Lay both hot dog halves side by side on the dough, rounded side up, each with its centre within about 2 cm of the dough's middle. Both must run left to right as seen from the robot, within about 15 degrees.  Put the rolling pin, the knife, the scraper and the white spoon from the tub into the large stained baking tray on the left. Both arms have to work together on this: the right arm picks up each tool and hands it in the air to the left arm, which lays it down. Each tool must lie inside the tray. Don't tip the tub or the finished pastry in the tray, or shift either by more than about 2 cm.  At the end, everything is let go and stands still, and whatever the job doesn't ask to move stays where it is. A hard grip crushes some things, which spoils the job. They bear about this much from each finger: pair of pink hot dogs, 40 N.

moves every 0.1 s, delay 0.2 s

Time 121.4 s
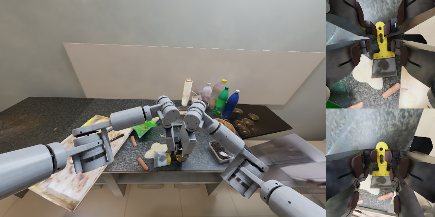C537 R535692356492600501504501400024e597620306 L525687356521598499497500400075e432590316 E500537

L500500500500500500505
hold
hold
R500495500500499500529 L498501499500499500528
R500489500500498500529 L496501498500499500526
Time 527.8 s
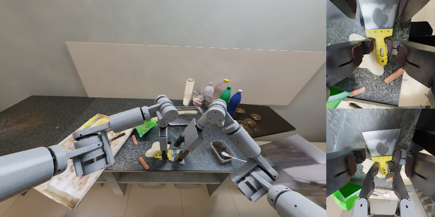C536 R529677362466594503487499401101e609619305 L510681361509600500494501400050e432586319 E500537

hold
hold
L500500500500500500505
hold
hold
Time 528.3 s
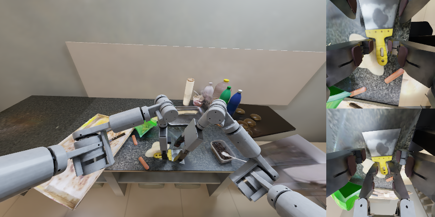C536 R529677362466594503487499401101e609619305 L510681361509600500494501400057e432586319 E500537

hold
hold
hold
hold
hold
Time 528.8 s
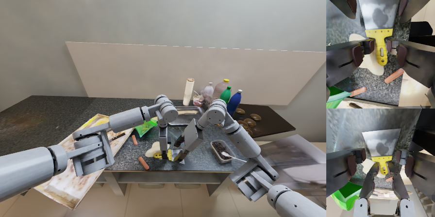C536 R529677362466594503487499401101e609619305 L510681361509600500494501400056e432586319 E500537

hold
R502498500500497500500 L500500500500496500500
R504497500500494500500 L501501500499493500500
R505497501500493500500 L501502500499494500500
R506498502500493500500 L500503500500496500505e501506497
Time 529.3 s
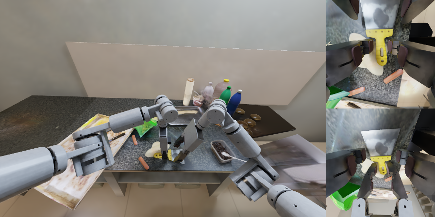C536 R529676361466594501492499400101e609618306 L510682361508600500499500400051e432587319 E500537

R503499501500497500500 L502504500e500505498
R501499501 L504505499
L505502500500500499500
Re494503498 L509502496
Re494503498 L508499499
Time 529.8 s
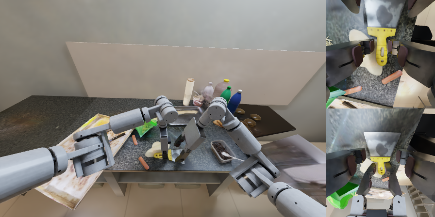C536 R531676361466594499498499400101e610617307 L510683362509600501504501400054e432586318 E500537

R498499499 L508501501500500499500
L508500501e501494501
L508500500
L508500501500501498500 B500500495
L507500501e499506499 B500500493
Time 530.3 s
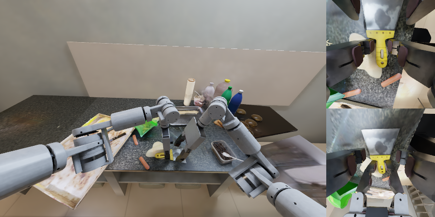C536 R530675362466594499498499400101e609617307 L513683362510599501505500400054e433583319 E500537

L509500500500501497500e501511496 B500500492
Re496501496 L510502500500500497500 B500500492
Re495498495 L510502499500500497500 B500500491
R500497498 L510501498500501497500e501507496 B500500490
L507502499e501510497 B500500486
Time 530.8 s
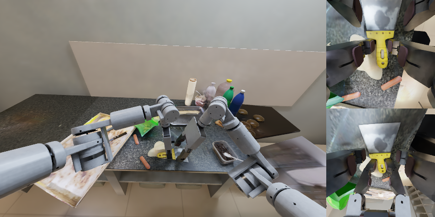C536 R531675361466594499498498400101e608617307 L518682362515599501505500400054e432582320 E500537

L508501498500500498500 B500500483
R500503501e498501497 L504501501e499507497 B500500485
Re498498496 Le501505496 B500500488
Re498497497 B500500492
Re499496497
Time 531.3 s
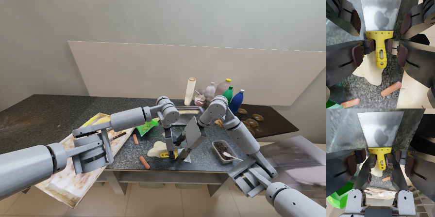C536 R532674361466594500497499400101e607617306 L523682361518598501502501400054e433583319 E500537

Re499496497
Re499497497
hold
L498501501500500499500
L496503500500500498500
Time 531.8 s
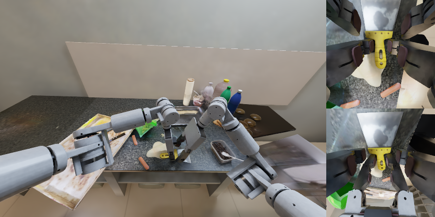C536 R531676361466594499497498400101e607618306 L522683361518598501503500400055e432586319 E500537

L494504500
L494504500499500498500e495520494
L497503500e499518494
L501503497
hold
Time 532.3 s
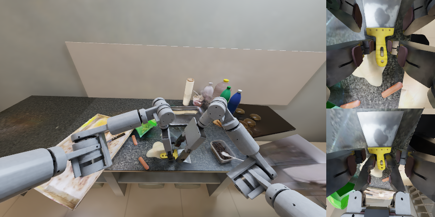C536 R531676361466594499498499400101e607618306 L520684362521598501504500400054e429590319 E500537

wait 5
L502501499
L504501498500498500500
L504501498
L503502499
L500500500500500500500
L500500500 B500500500
